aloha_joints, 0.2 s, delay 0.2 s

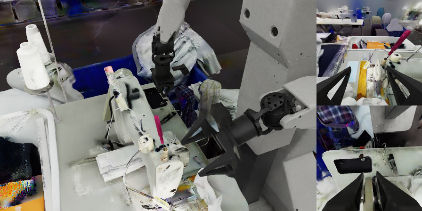R joints -13 -59 62 109 65 32 59, 321 -244 68, -1 1 -100, 4 100 1, 32. L joints -32 3 2 -126 5 26 1, 439 233 270, 93 -3 -37, -3 -100 3, 89. Camera 666 594 781, -27 -71 -65, -93 37 0
[-0.553, 0.055, 0.029, -2.196, 0.082, 0.457, 0.023, 0.99, -0.233, -1.031, 1.074, 1.907, 1.142, 0.557, 1.038, 0.36]

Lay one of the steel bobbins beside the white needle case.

[-0.553, 0.055, 0.029, -2.196, 0.082, 0.457, 0.023, 0.99, -0.232, -1.038, 1.101, 1.821, 1.250, 0.606, 0.912, 0.37]
